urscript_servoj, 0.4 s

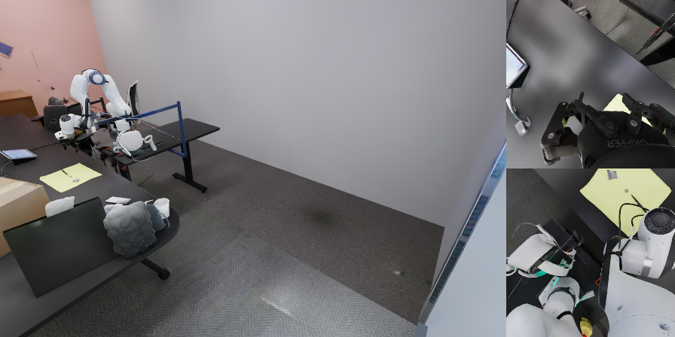R joints 12 10 -15 -146 -45 152 -4, 443 -76 91, 4 -39 -92, -66 68 -32, 86. Camera 995 2443 1024, -67 -57 -47, -65 76 0
servoj([0.2012, 0.1669, -0.2685, -2.5496, -0.7875, 2.6522, -0.0637])
rq_move(0)

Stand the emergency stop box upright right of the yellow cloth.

servoj([-0.0011, -0.1802, -0.5192, -2.8979, -0.4916, 2.8414, -0.0674])
